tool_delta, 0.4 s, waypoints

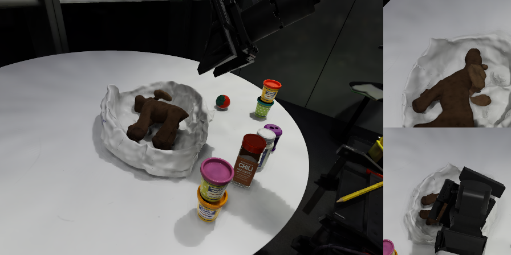R 61 156 427, -75 62 23, 51 33 80, 74. Camera 348, 7 57 82, 99 -13 0

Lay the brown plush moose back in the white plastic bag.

done
